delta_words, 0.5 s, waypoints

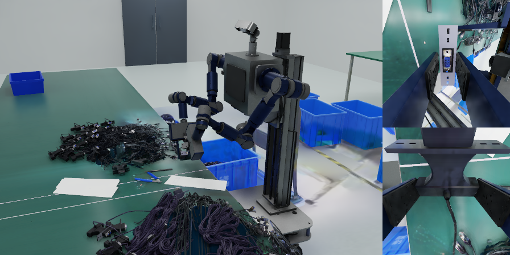R -23 790 1742, 9 94 -32, -96 0 -26, 74. L -7 743 1686, -17 71 69, -18 -71 68, 22. Camera 857, 0 34 94, 100 0 0

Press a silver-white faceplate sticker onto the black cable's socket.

R right 0 close 19 L left 3 down 11 away 10 close 4
